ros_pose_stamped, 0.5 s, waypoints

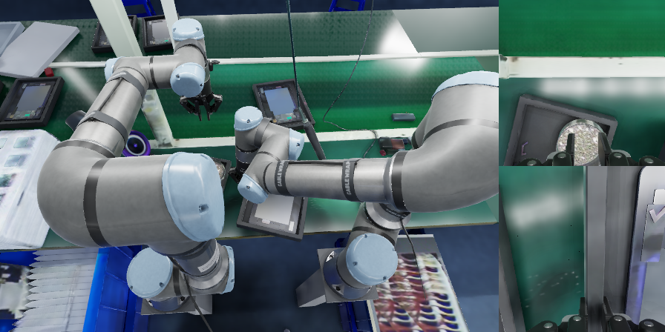R 287 20 86, -18 1 -98, -30 -95 5, 15. L 494 158 233, -1 0 -100, 0 -100 0, 25. Camera -142 43 936, 52 -3 -85, -6 -100 0
right_pose: {position: {x: 0.2866, y: 0.0201, z: 0.0856}, orientation: {x: 0.984, y: -0.151, z: -0.092, w: 0.010}}
right_gripper: {position: 0.0151}
left_pose: {position: {x: 0.4938, y: 0.1584, z: 0.2334}, orientation: {x: -1.000, y: 0.001, z: 0.003, w: 0.000}}
left_gripper: {position: 0.0247}

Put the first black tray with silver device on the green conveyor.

right_pose: {position: {x: 0.2881, y: -0.0869, z: 0.1752}, orientation: {x: 0.937, y: -0.337, z: -0.092, w: -0.007}}
right_gripper: {position: 0.0003}
left_pose: {position: {x: 0.4937, y: 0.1584, z: 0.2333}, orientation: {x: -1.000, y: 0.001, z: 0.003, w: 0.000}}
left_gripper: {position: 0.0242}
